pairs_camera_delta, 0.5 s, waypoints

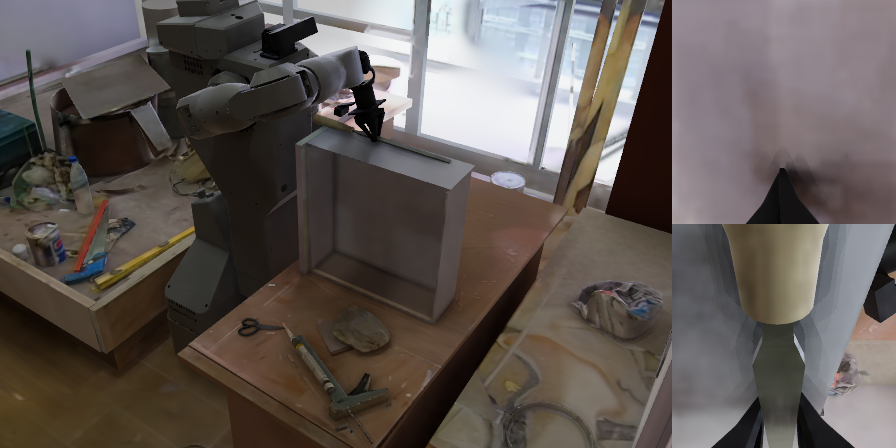R 110 -246 1817, 27 89 38, 54 -46 70, 19. L 160 -67 1941, -10 60 -79, -99 -5 9, 0. Camera 1299, 0 -83 -56

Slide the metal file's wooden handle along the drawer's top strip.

R: position x=-3 y=-14 z=-20 rotation rx=-0.4 ry=+1.7 rz=-1.2 grip=-19 | L: grip=+1
